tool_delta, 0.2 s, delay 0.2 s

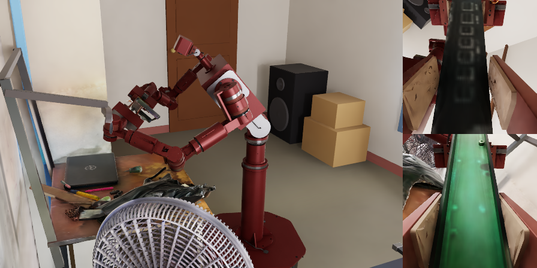R -319 564 1935, -18 11 -98, -76 -65 7, 37. L -310 544 1841, 22 -14 97, -76 -64 8, 36. Base. Head 0 63. Camera 876, 0 34 94, 100 0 0

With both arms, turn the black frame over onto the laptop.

R501501499485497470463 L501503500516497528464 B500500500 E500500
